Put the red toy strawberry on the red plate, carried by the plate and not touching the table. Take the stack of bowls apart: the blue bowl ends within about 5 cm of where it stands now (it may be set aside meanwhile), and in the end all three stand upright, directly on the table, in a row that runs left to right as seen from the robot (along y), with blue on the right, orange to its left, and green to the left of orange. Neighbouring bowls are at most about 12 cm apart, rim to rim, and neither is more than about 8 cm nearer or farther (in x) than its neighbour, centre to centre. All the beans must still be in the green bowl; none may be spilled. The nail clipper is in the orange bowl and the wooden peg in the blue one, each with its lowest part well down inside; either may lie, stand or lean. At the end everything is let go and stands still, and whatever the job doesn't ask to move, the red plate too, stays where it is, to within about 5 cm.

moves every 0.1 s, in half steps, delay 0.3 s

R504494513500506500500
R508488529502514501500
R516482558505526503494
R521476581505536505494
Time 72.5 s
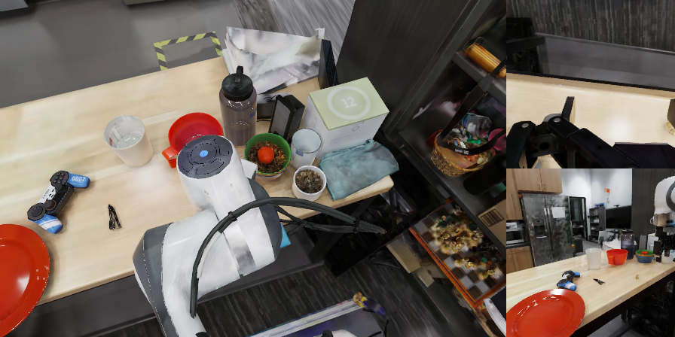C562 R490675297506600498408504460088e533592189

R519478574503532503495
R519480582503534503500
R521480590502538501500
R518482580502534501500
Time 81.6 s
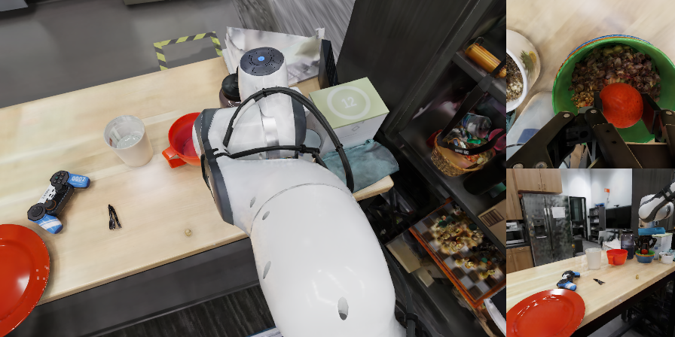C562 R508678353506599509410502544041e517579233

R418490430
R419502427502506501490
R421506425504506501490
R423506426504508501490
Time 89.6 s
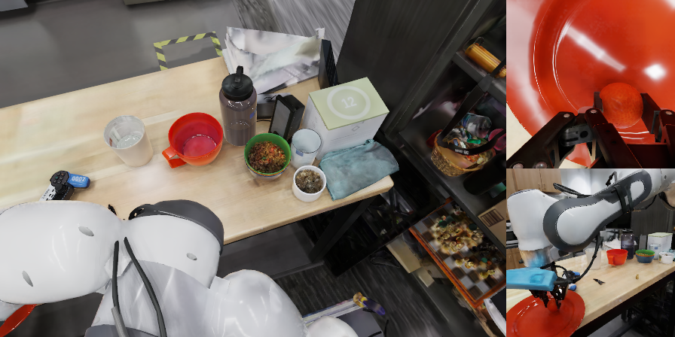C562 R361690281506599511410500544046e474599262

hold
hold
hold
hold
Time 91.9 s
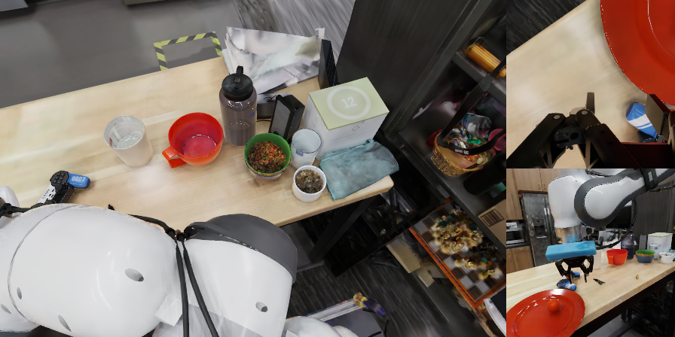C562 R388679294508599509403506523052e494585250

R563492518496480499500
R567492516496478499500
R577492522496476499500
R556492515496482499500
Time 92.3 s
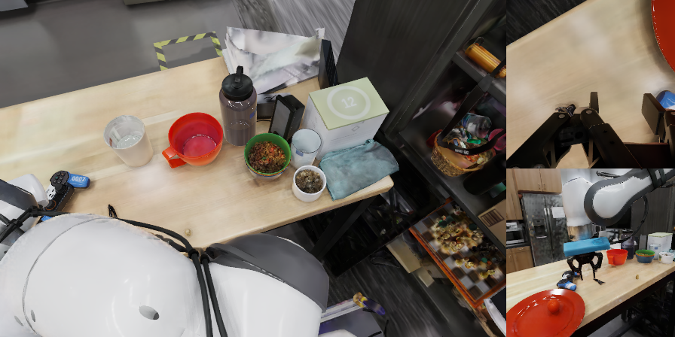C562 R399679298510599509401508515047e498582244

R561490516496482499494
R563490518496478499494
R575492523494476500495
R554492514494480502500
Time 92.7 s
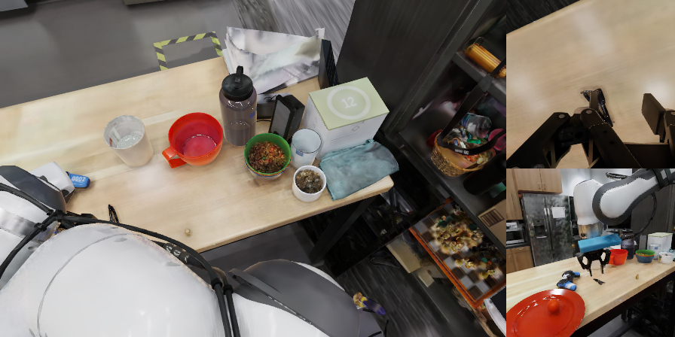C562 R410678303511599509401511507046e502581238

R556492515494480502500
R559492517496478499500
R571492522496474499500
R550494515496480499500
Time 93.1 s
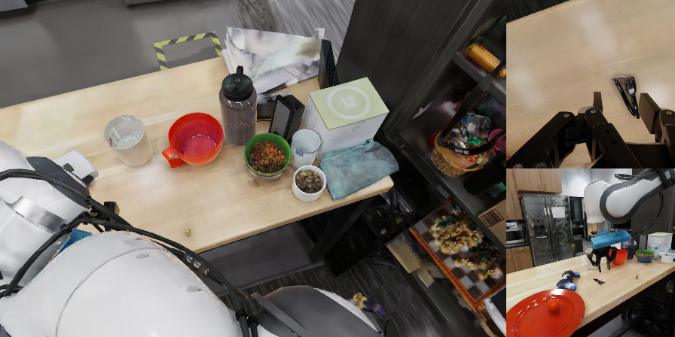C562 R420677308512599508401512498041e505580232

R552492516496480501494
R557492517496478499494
R569492524494474500500
R548494516494480502500
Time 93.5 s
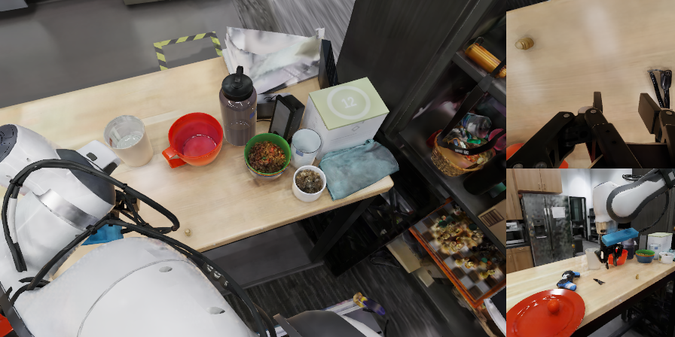C562 R431677312514599509402515490040e508579228

R550494517496480501500
R554494520496478499500
R565492525496474499500
R549492519496480499500
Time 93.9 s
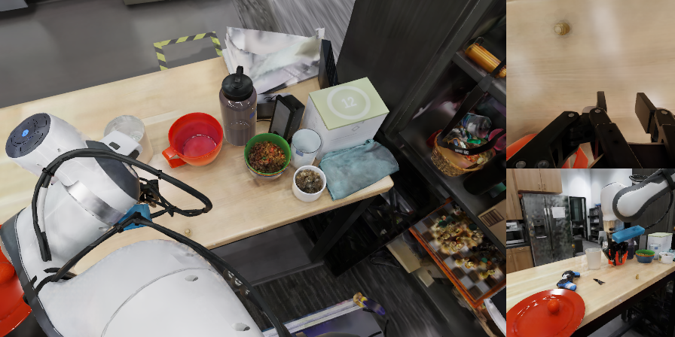C562 R442676317515598509403516481035e510579225

R552492523498478499494
R557492525499476496494
R569490532499474496500
R579490538500472494500
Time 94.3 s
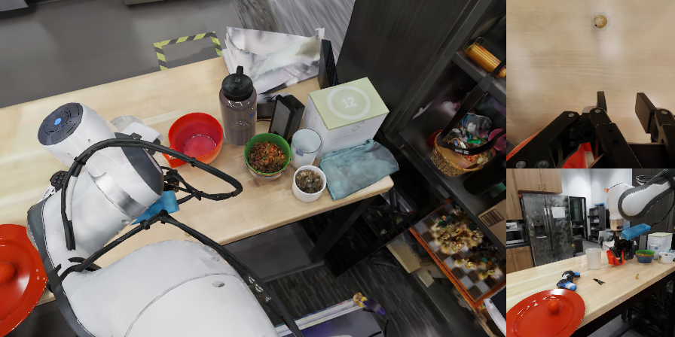C562 R451675320515598509405517473034e512579222

R584488541500472494500
R584488541500470494500
R556490528501476496500
R556490530501476496500
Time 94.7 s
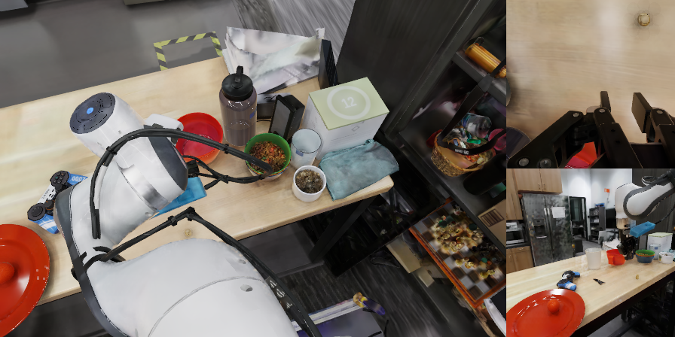C562 R463675325516598510409518464029e514579220

R561490531500476494500
R573488538502472493500
R554490530500478494500
R557490532500478494500
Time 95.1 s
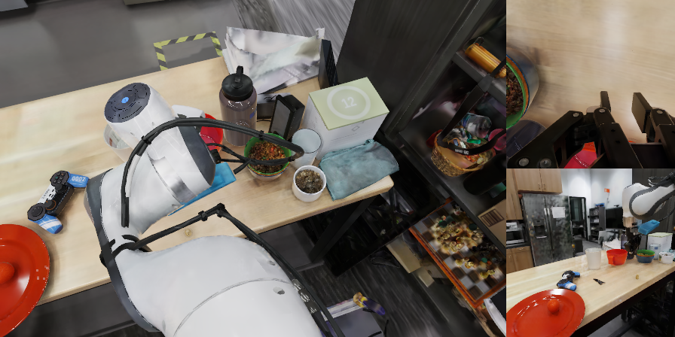C562 R474673330516598511413520455029e516580218

R562490535502476493500
R572488540502474493500
R557490532500478494500
R547504528500478494500
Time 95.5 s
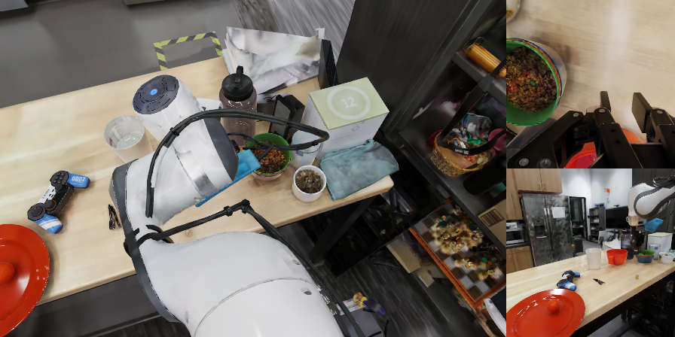C562 R484672334517598513417522448029e517580218

R537516527500478494500
R532522526500480494500
R530524525500482494500
R524520525501484496500
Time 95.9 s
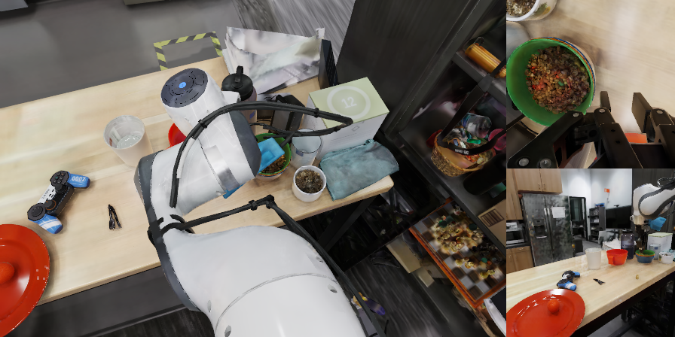C562 R493672338518597515422523442029e518580218

R517516524501486496500
R510516522499488496500
R505518519499490496500
R504520520499492496500
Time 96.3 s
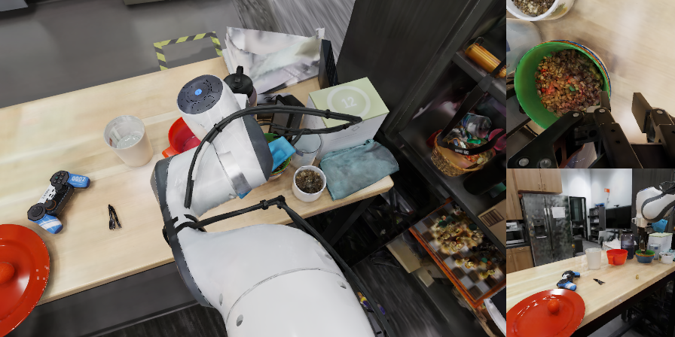C562 R498675340518597517426525438029e518580218

R502522520499492496500
R502522520499494496500
R501516518499494496500
R500510516499494496500
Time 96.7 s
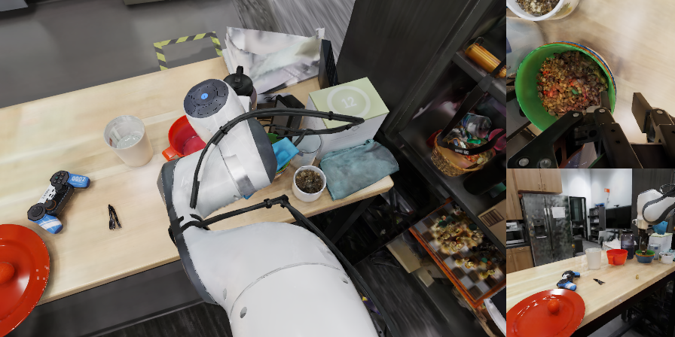C562 R499678341518597518427525437029e518579219

R499504517499494496500
R498502515499494498500
R498502515499494498500
R498502515499494498500
